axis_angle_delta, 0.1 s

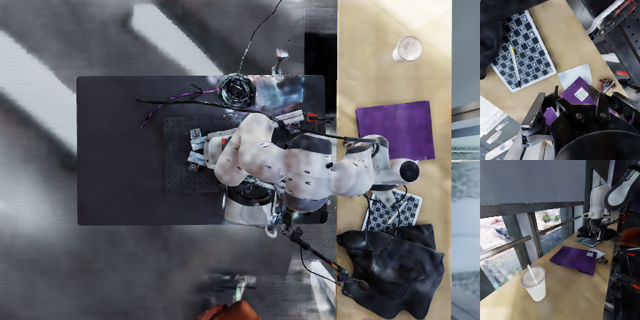R 516 -67 100, -1 -2 -100, -76 65 0, 70. Camera -12 -57 2005, 0 1 -100, 100 2 0

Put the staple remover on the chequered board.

position: -3.6 3.4 -0.1; rotation: 0.44 -0.61 -0.66 2.3; gripper: 6.9
